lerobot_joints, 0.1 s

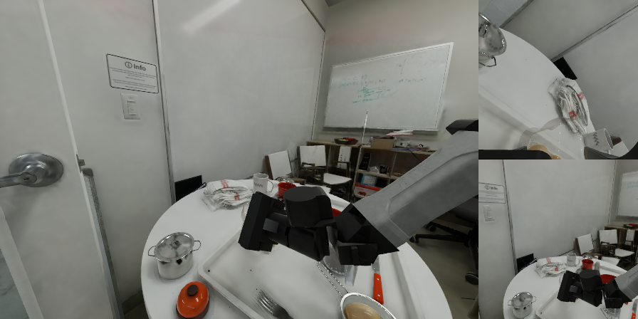R joints 29 157 107 34 37 -47, 623 199 128, 96 -15 -22, 9 -57 81, 69. Camera 411 535 400, 62 -74 -25, -76 -64 2
{"j1.pos": 29.0, "j2.pos": 156.6, "j3.pos": 107.0, "j4.pos": 33.9, "j5.pos": 36.9, "j6.pos": -46.8, "grip.pos": 94}

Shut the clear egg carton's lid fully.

{"j1.pos": 28.7, "j2.pos": 155.1, "j3.pos": 106.5, "j4.pos": 34.0, "j5.pos": 36.9, "j6.pos": -46.9, "grip.pos": 95}
